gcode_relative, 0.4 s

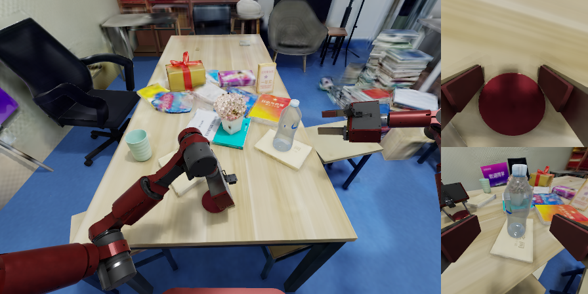R 649 -334 183, 40 84 -36, 90 -43 0, 91. L 480 -12 15, 10 -30 -95, -96 -28 -1, 70. Base. Head 0 45. Camera 97 0 613, 71 1 -70, 1 -100 -1

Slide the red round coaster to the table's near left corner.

T1 G91 G1 X0.0 Y0.0 Z0.0 A0.0 B0.0 C0.0 S92.0
T2 G91 G1 X-20.0 Y16.3 Z-0.2 A-0.2 B0.1 C-3.6 S69.3
